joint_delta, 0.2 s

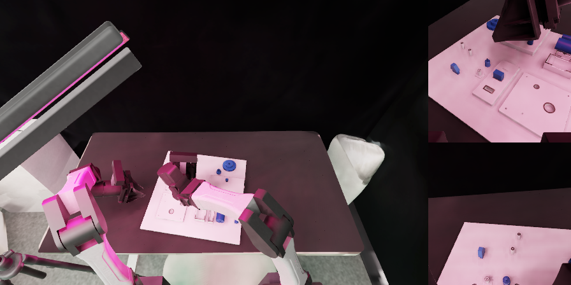R joints 53 118 87 -6 43 35, 405 115 115, 90 4 -44, -1 -99 -12, 43. L joints 28 111 76 -65 61 101, 347 286 76, 33 -82 -48, -93 -38 0, 28. Camera -89 2 882, 65 -1 -76, -3 -100 -1

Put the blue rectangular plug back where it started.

R541612634399623620505 L500500500500500500501
